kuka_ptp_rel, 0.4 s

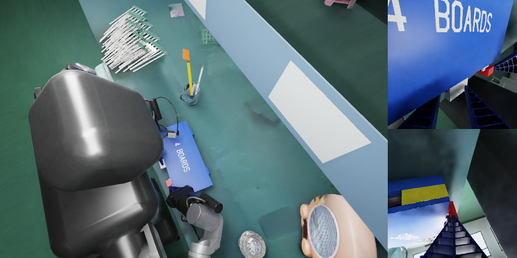R joints -5 -43 41 -118 -68 66 41, 104 -31 49, -25 59 -77, -96 -6 27, 0. L joints 7 58 -36 -118 79 48 76, 119 108 37, -4 -69 -73, -5 -72 69, 42. Camera 142 -192 969, 19 37 -91, 89 -46 0

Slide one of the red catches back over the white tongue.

R: PTP_REL {A1 -0.42, A2 -0.37, A3 -0.41, A4 -0.13, A5 -0.81, A6 0.32, A7 0.07}
L: GRIP(42.5)
